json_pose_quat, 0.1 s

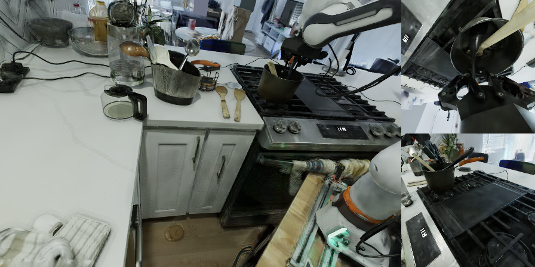R 459 -349 189, 10 -46 -88, 98 20 0, 36. Camera 225 620 447, 43 -65 -63, -74 -65 16
{"arm": {"position": [0.459, -0.349, 0.189], "rotation": [0.188, 0.615, 0.751, -0.152], "gripper": 0.036}}

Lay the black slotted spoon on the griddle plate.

{"arm": {"position": [0.458, -0.350, 0.187], "rotation": [0.188, 0.612, 0.753, -0.151]}}
